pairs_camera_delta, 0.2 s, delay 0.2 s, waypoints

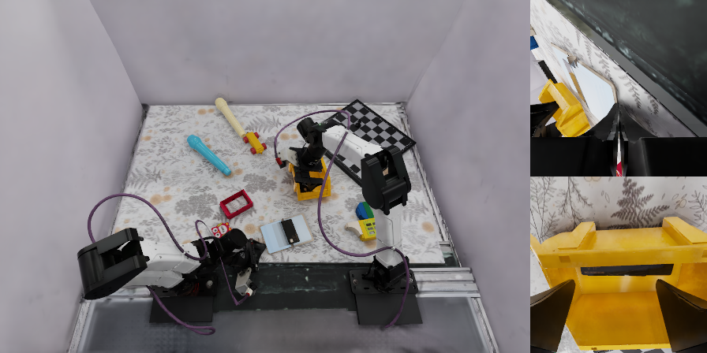R 155 -2 1064, -28 54 79, -11 -84 53, 92. L -7 235 962, 74 25 63, -66 47 58, 0. Camera 953, -1 -53 -85

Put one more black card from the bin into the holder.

R: position x=+2 y=+10 z=+14 rotation rx=+0.6 ry=+2.5 rz=-0.2 grip=+1 | L: position x=-1 y=+2 z=+1 rotation rx=-0.4 ry=+0.2 rz=+0.1
